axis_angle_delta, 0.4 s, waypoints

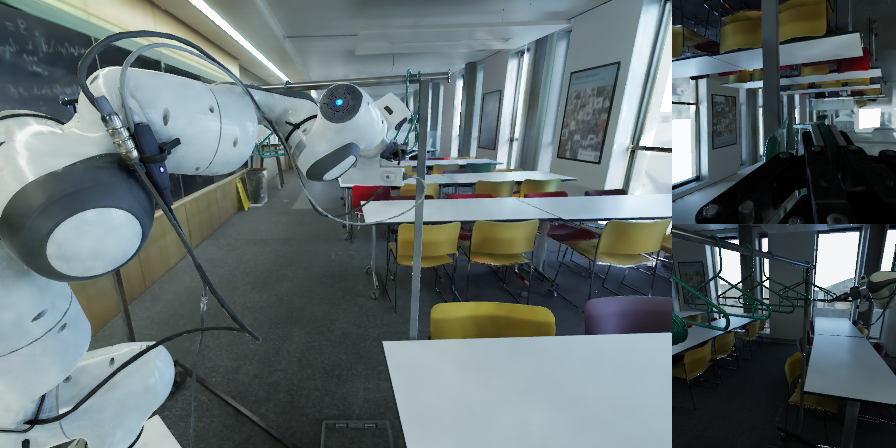R 698 -63 651, 89 30 -34, -32 95 0, 9. Camera -21 -535 731, 70 65 -29, 67 -74 -3

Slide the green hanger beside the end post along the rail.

position: -6.0 14.8 0.1; rotation: 0.50 -0.62 0.61 0.1; gripper: 0.0
